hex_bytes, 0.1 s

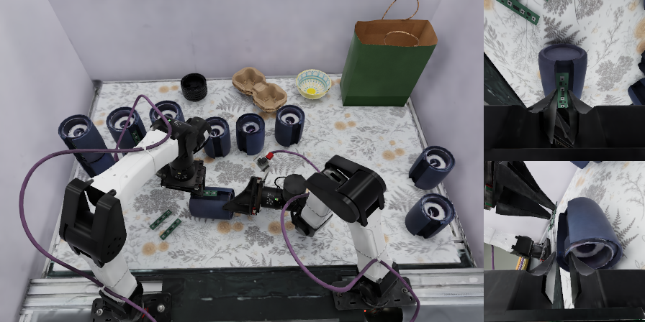R -61 869 416, -98 3 19, 12 86 50, 17. L -138 832 441, -10 100 1, 12 0 99, 16. Camera 952, -2 84 54, 100 3 0

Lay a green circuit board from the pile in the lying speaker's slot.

800800800800800800FFF7EC80C80B81A7FC812FFF
